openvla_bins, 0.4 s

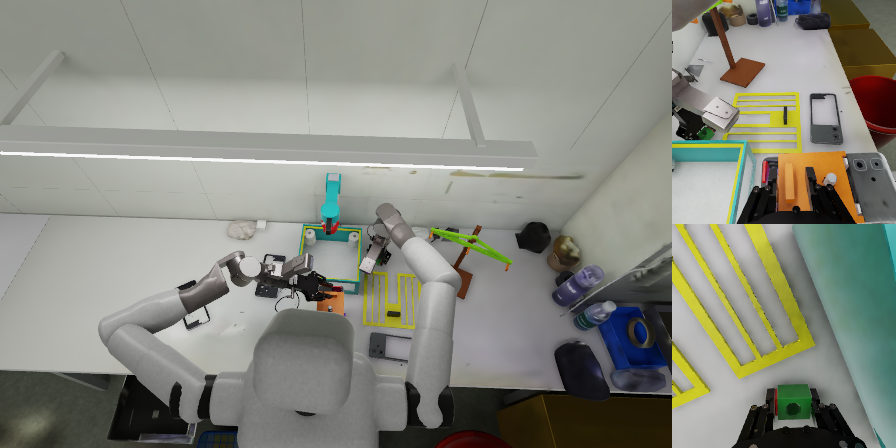R 157 138 1388, -2 57 82, -86 -43 27, 35. L -24 202 1107, 86 31 41, -4 83 -55, 29. Camera 1235, 1 -57 -82

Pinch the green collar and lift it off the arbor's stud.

128 128 128 128 128 128 0 131 128 129 125 127 128 103
